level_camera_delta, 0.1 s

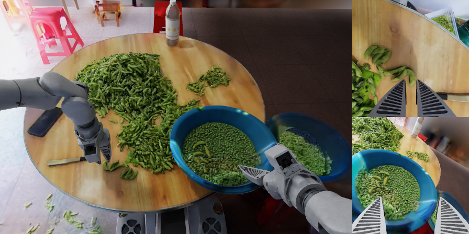R 268 594 335, -5 65 75, 85 -37 37, 119. L -259 785 425, 0 100 0, -97 0 -26, 23. Camera 825, 2 77 63, 100 -3 0

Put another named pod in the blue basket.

R500500500500500500501 L497502499499500500502
